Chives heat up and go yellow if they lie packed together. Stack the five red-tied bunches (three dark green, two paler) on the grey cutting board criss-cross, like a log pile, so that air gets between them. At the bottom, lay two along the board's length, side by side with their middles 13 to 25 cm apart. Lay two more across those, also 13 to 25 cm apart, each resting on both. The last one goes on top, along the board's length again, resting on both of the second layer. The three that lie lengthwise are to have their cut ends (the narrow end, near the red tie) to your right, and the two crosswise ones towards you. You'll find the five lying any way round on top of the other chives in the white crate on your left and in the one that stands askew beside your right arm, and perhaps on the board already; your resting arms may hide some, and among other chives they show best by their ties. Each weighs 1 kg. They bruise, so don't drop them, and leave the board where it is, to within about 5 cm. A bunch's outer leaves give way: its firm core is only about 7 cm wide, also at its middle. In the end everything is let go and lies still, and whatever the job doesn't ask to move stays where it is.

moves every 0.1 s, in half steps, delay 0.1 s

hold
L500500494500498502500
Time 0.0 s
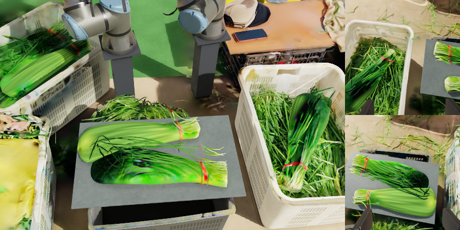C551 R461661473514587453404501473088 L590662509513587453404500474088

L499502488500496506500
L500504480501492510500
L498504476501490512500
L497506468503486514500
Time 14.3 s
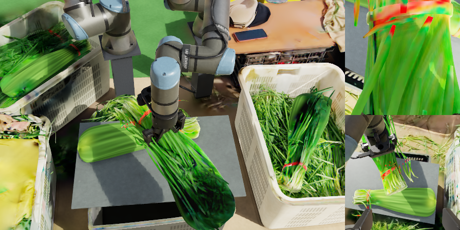C551 R461661473514587453404501473088 L502739418500600499580500560065

L498496500
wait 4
L500504500500498500490
L498516498502490500490
L496534496502480500490
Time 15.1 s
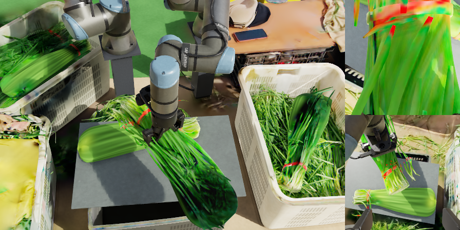C551 R461661473514587453404501473088 L502739418500600499578500563065

L495554492502468500490
L495568492500460500490
L495580492500452500490
L492588493500448500490
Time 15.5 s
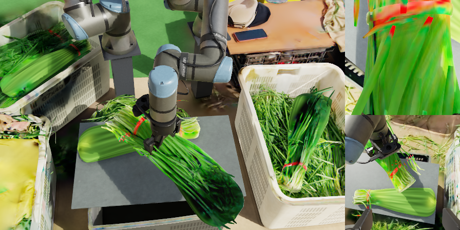C551 R461661473514587453404501473088 L501747416500600500564500576065

L492594493502444500490
L492598497502442500490
L494598500502442500490
L494594502500444498490
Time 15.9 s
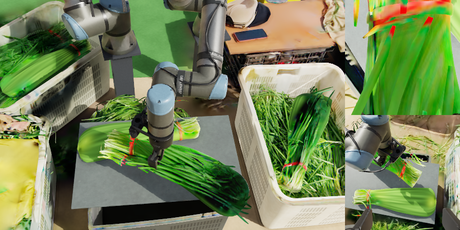C551 R461661473514587453404501473088 L499765415500600500530500595065

L494588502500448498490
L494580506500454500490
L496566506500460500490
L498552506500470500490
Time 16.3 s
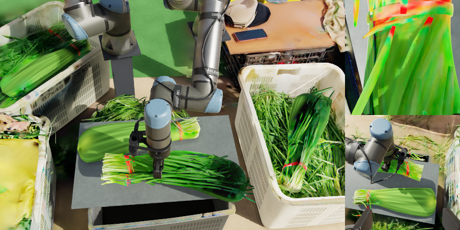C551 R461661473514587453404501473088 L498778415500600499503501600065

L500534504502482500490
L500518504502492500490
L500508502
L502504500
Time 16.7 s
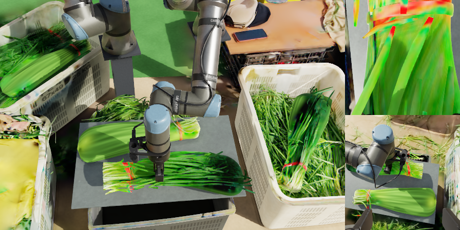C551 R461661473514587453404501473088 L498783416500600500492500600065

L502506500
L502506502
L502506502
hold
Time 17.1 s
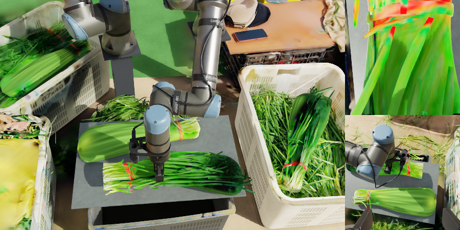C551 R461661473514587453404501473088 L498783416500600500492500600065

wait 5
L500504500
L500508500
L500510500
L500510500
L500508500
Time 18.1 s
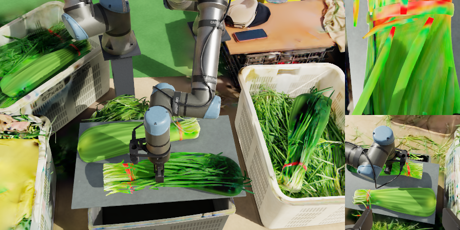C551 R461661473514587453404501473088 L498785416500600500492500600065

L500508500
L500506500
L500506500
hold
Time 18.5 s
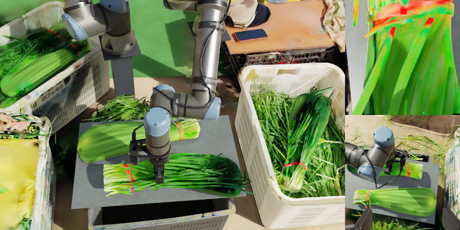C551 R461661473514587453404501473088 L498786416500600500492500600065

L500504500
L500504500
L500506500
L500506500
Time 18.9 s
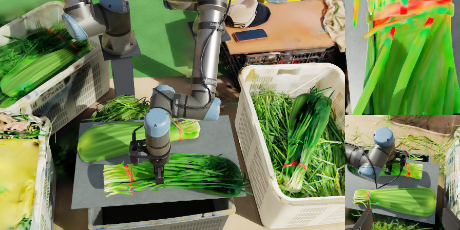C551 R461661473514587453404501473088 L498787416500600500492500600065

L500506500
L500506500
L500506500
L500506500
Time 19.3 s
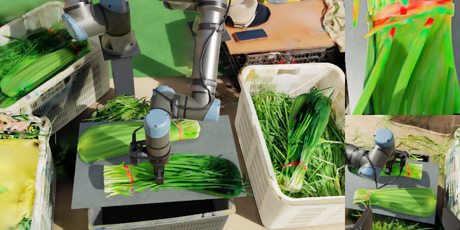C551 R461661473514587453404501473088 L498788416500600500492500600065

L500506500500500500523
L500506500500500500523
L500504500500500500523
L500502500500500500515
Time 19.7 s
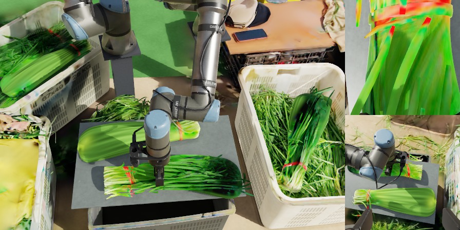C551 R461661473514587453404501473088 L498788416500600500492500600086

hold
hold
hold
L500462502
L500390504
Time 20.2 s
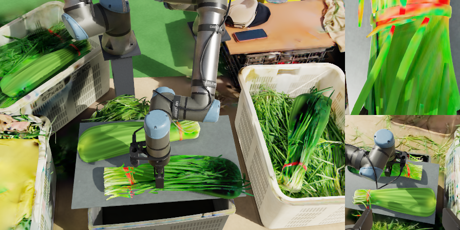C551 R461661473514587453404501473088 L498788416500600500492500600088

L500356504
L500396500
L500464500
L500494498
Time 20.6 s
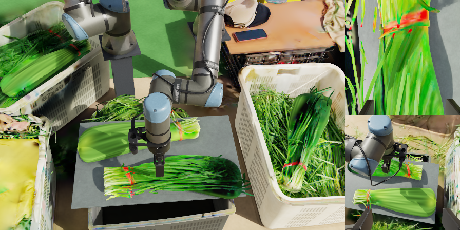C551 R461661473514587453404501473088 L498770417500600501492500600088

hold
hold
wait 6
L518498499500498500500
L568494497500488500500
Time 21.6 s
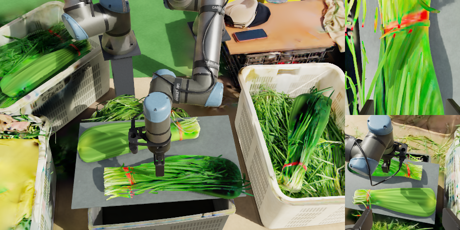C551 R461661473514587453404501473088 L498770416500600500492500600088

L643488499500476500500
L716482509500462500500
L771476529500452500500
L806472558500442500500
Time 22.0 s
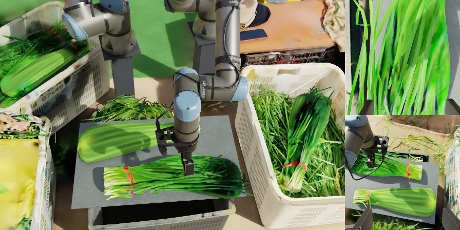C551 R461661473514587453404501473088 L532767418500600500472500596088

L703482546500460500500
L711482571500458500500
L729482600500452500500
L705484595500456500500
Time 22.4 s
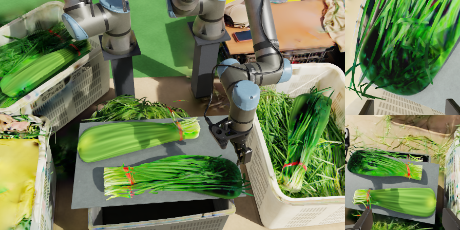C551 R461661473514587453404501473088 L576763431500600501445500583088

L686486607500458500500
L686488633500454500500
L667490622500458500500
L635490621500460500500
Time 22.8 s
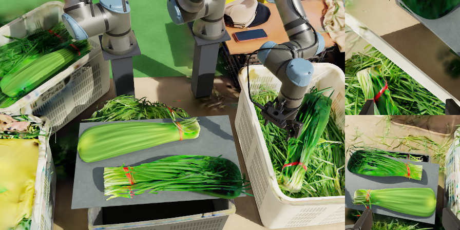C551 R461661473514587453404501473088 L610760453500600500423500564088

L620492628500462500500
L645492666500452500500
L600494628500464498500
L558498581500478500500
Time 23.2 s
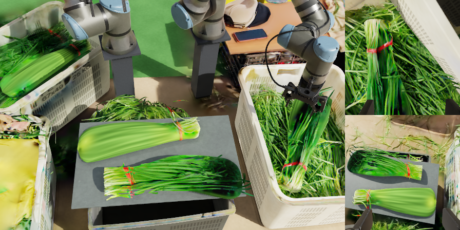C551 R461661473514587453404501473088 L629759473500600500412500547088

L523500536500490500500
L503502508
hold
hold
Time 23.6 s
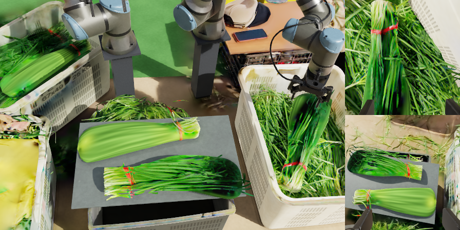C551 R461661473514587453404501473088 L634758481500600500409500541088

hold
R502502498500498502500
R507510492502492504500
R515522483503484510500
R526534474505476514500
R535546467507468519500
R539556461508460521500
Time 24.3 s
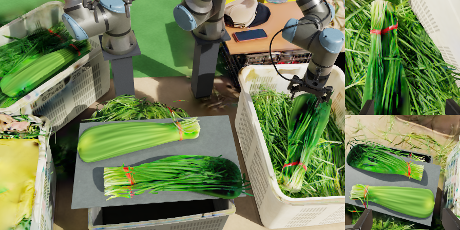C551 R464665470513589456407495463088 L634759480500600500409500541088

R544570457510452523500
R548578454510448525500
R550588454512444525500
R552596456514440525500
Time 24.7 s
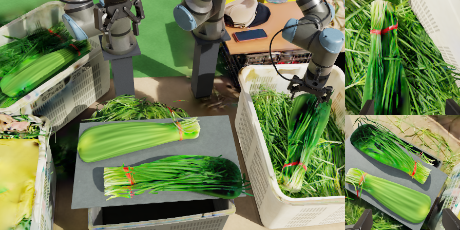C551 R472677463511593465423486437088 L634759480500600500409500541088

R551602460514438523500
R549606464514436523500
R547610468516436521500
R542612471517436519500
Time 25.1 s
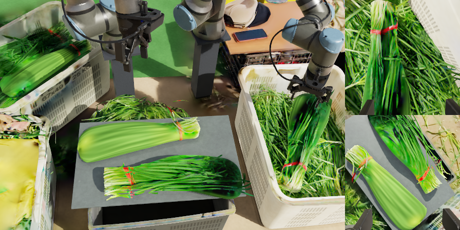C551 R480695455508597478455483412088 L634759480500600500409500541088

R540608477517438515500
R535604483515442513500
R531598488517446511500
R525590492515452509500
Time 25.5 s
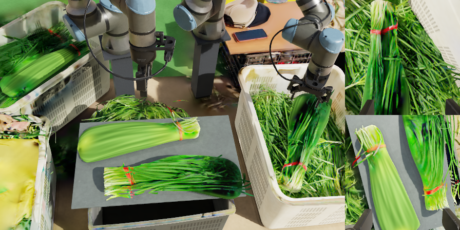C551 R487714451504599490493490401088 L634759480500600500409500541088

R521578494513458507500
R516564495510466505500
R512550499508476505500
R506530500506486502500
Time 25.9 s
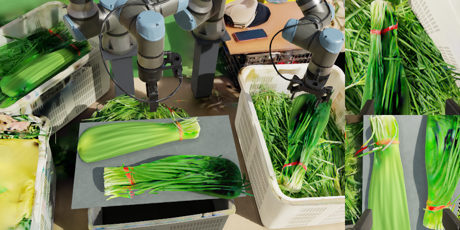C551 R490727450501600498518498402088 L634759480500600500409500541088

R504514500502494502500
R500504500
hold
hold
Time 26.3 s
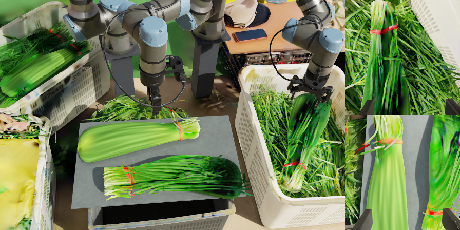C551 R491730450500600500523500403088 L634759480500600500409500541088

hold
R502520504
R505566512
R506626529
R502666548
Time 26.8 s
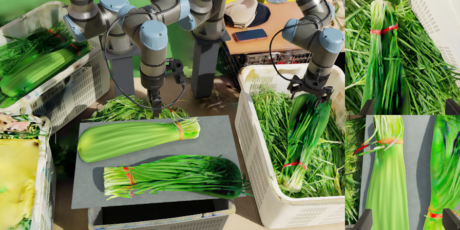C551 R492737451500600500523500403088 L634759480500600500409500541088

R493670564
R485644565
R486594549
R492544523
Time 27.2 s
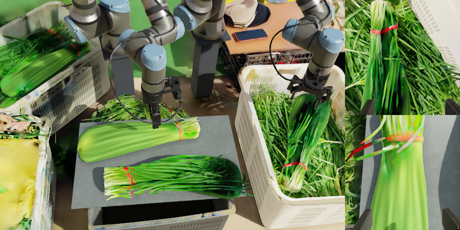C551 R490766463500600500523500403088 L634759480500600500409500541088

R500512506
hold
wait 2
R498510500
R496518500
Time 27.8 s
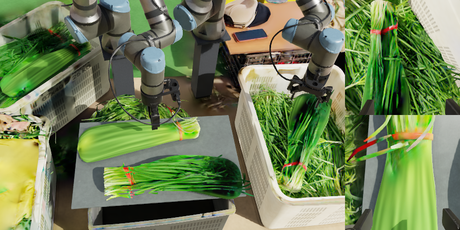C551 R490768463500600500523500403088 L634759480500600500409500541088

R494526500498498498500
R492528499
R492528499
R492528499498500500500
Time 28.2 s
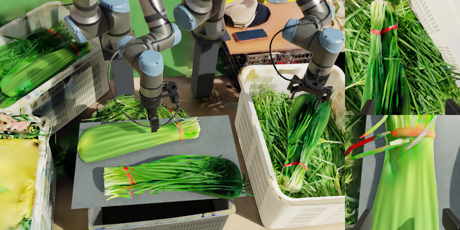C551 R489773463501600499524499403088 L634759480500600500409500541088

R492528499
R492528499
R492528499498500502500
R492528499
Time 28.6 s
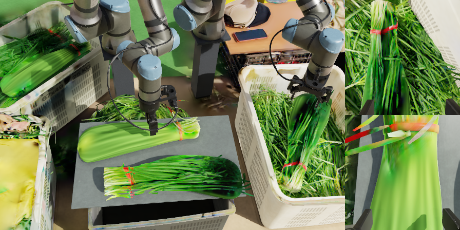C551 R488777463501600498524497403088 L634759480500600500409500541088

R492528499496500500500
R492528499
R494522500
R496516500
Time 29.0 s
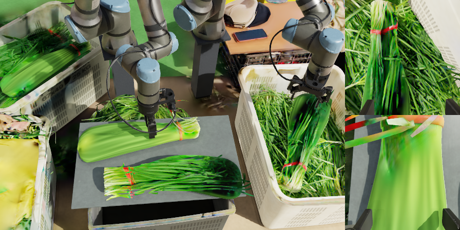C551 R486782462501600496524496403088 L634759480500600500409500541088

R498512500
R498512500
R498514502
R498514502
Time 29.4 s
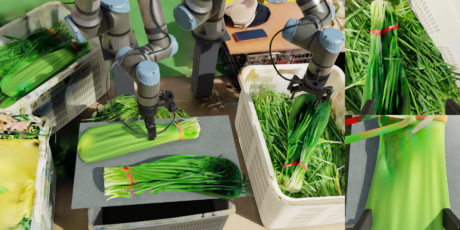C551 R486784462501600496524496403088 L634759480500600500409500541088

R498514500
R500514500
R500512500
R500512500
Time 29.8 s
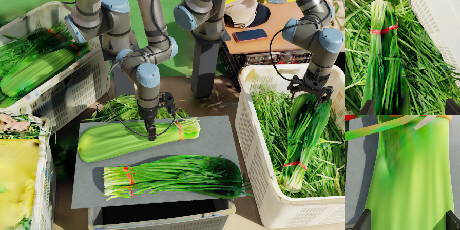C551 R486786462501600496524496403088 L634759480500600500409500541088

R500512500
R500514500
R498514500
R498512500
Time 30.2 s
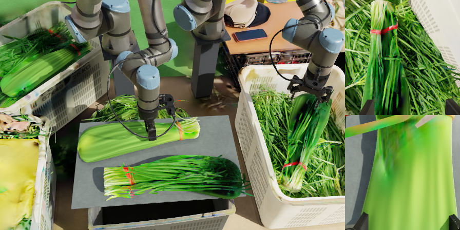C551 R486789462501600496524496403088 L634759480500600500409500541088

R500512500
R500512500
R500510500
R500504500
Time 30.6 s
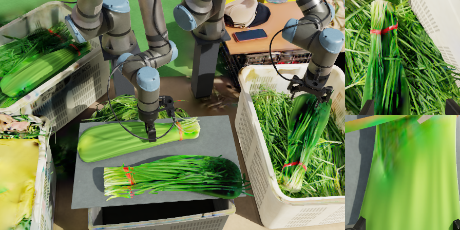C551 R486791462501600496524496403088 L634759480500600500409500541088

R500498500500500500460
R500494500500500500460
R500492500500500500460
R500492502500500500460
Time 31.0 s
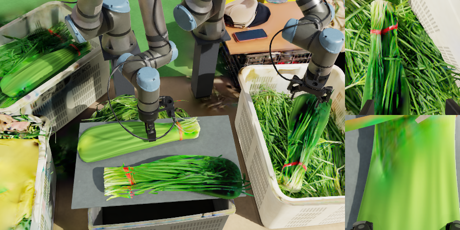C551 R486790462501600496524496403068 L634759480500600500409500541088

R500494502500500500460
R500496500500500500460
R500488500500500500460
R500480498498500500460
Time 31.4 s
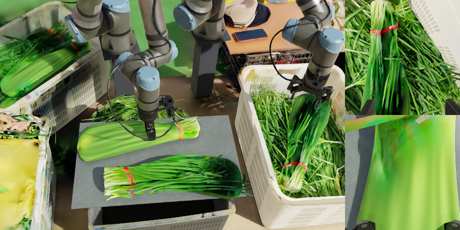C551 R486790462501600496524496403066 L634759480500600500409500541088

R502472498
R500474498
R502474498
R500474498
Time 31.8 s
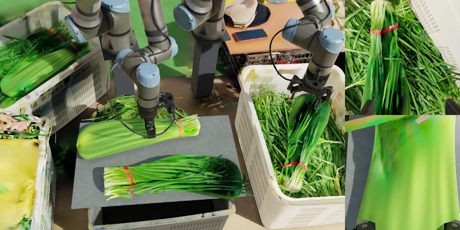C551 R486786463501600496524496403066 L634759480500600500409500541088

R502482498
R500490498
hold
hold
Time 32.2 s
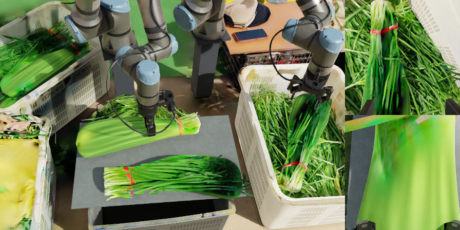C551 R486783462501600495524495403066 L634759480500600500409500541088

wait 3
R502496498500506500490
R504490496500512500490
R506486496500520498490
R506480494500526498490
R508478495500532498490
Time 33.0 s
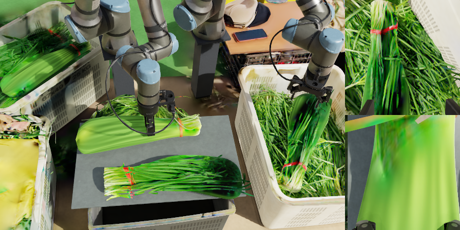C551 R487781462501600495513495401066 L634759480500600500409500541088

R509472493500538498490
R508470495500542498490
R510466495502548496490
R510462495502552496490
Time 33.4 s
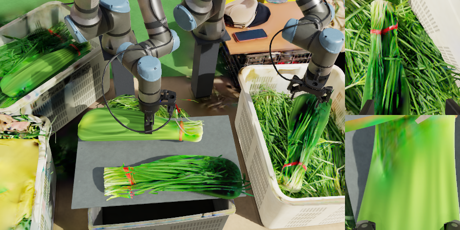C551 R488777461501600495491495400066 L634759480500600500409500541088

R510460495502554496490
R508456495500556498490
R508454497500560498490
R510452497500562498490
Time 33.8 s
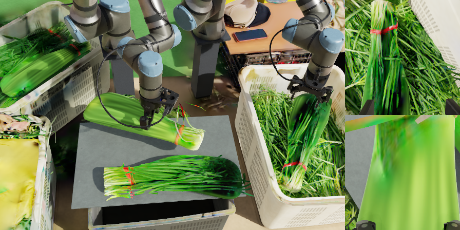C551 R489768460501600496454497411066 L634759480500600500409500541088

R510452499502562498490
R510450499502562498490
R506448500502562498490
R506448502502562498490
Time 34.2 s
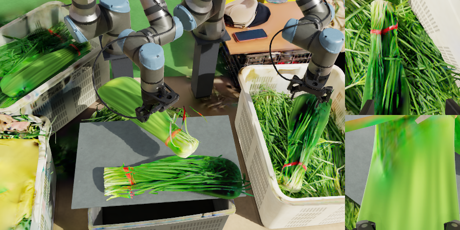C551 R491760460500600496423498436066 L634759480500600500409500541088

R506450504502560498490
R504452504502560498490
R504452504502558498490
R504454506502554498490
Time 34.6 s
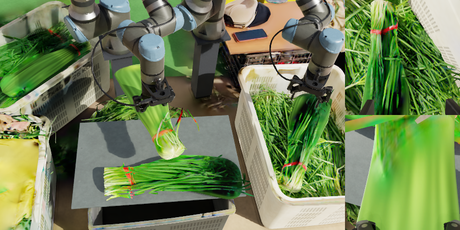C551 R491752461500600498407499464066 L634759480500600500409500541088

R502456506502550498490
R499460508502546500490
R502462506502542500490
R500466506502538500490
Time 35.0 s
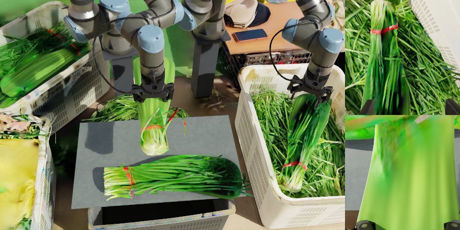C551 R491744462500600499400500495066 L634759480500600500409500541088

R502472504500532498490
R502478506500526498490
R502484504500518500490
R500490504502510500490
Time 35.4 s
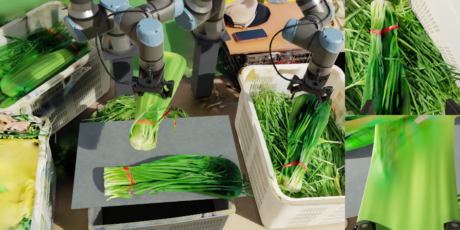C551 R491740463500600499401500514066 L634759480500600500409500541088

R502494500
hold
hold
hold
